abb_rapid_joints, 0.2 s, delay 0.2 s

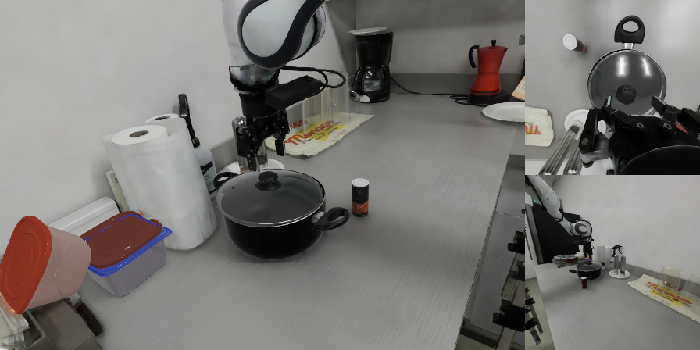R joints 11 34 0 -96 -2 129 13, 663 130 188, -2 0 -100, 1 100 0, 88. Camera 251 606 483, 60 -66 -45, -78 -62 -13
MoveAbsJ [11.1,34.3,-0.3,-96.1,-1.7,129.2,13.1], vmax, fine, tool0;
g_MoveTo 88.4;

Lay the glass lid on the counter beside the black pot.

MoveAbsJ [10.6,37.5,-0.3,-95.6,-1.7,133.2,12.5], vmax, fine, tool0;
